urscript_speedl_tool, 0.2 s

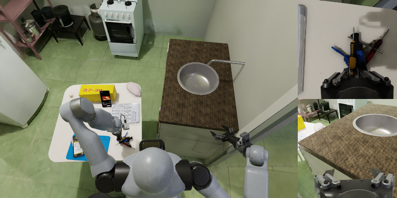R 426 1075 421, -37 58 73, 90 1 44, 90. L -238 1297 426, 0 100 -1, 19 -1 -98, 18. Camera 1317, -1 85 52, 100 2 0

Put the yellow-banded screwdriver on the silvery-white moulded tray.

speedl(in_tool([0.000, 0.000, 0.000, 0.00, 0.00, 0.00]), a=5) # right
rq_move(0) # right
speedl(in_tool([-0.004, 0.006, -0.002, -0.01, 0.00, -0.01]), a=5) # left
rq_move(201) # left
